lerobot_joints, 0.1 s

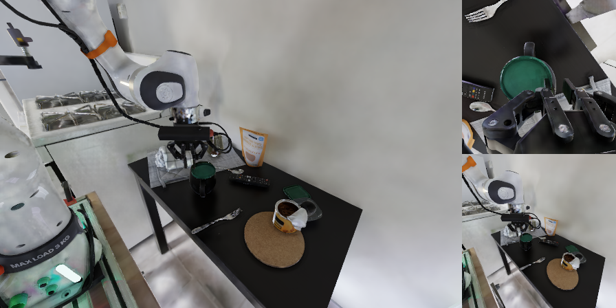R joints 13 -11 -10 -159 -4 148 -43, 378 20 142, -1 0 -100, -75 66 1, 22. Camera 107 -432 510, 62 58 -53, 70 -71 3
{"j1.pos": 12.7, "j2.pos": -11.0, "j3.pos": -10.4, "j4.pos": -159.1, "j5.pos": -3.6, "j6.pos": 148.2, "j7.pos": -43.5, "grip.pos": 26}

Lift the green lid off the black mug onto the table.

{"j1.pos": 12.6, "j2.pos": -11.1, "j3.pos": -10.5, "j4.pos": -158.9, "j5.pos": -3.7, "j6.pos": 148.5, "j7.pos": -44.3, "grip.pos": 26}
